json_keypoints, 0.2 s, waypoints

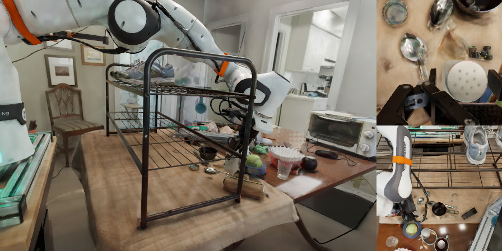R 720 -72 68, -15 38 -92, 94 35 0, 70. Camera 201 -661 358, 45 86 -23, 89 -45 7
{"arm": {"points": [737.1, -117.1, 177.5, 677.5, -88.0, 67.8, 761.7, -56.1, 67.5]}}

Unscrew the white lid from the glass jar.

{"arm": {"points": [724.3, -84.6, 220.9, 675.9, -76.8, 102.6, 764.7, -64.2, 101.1]}}
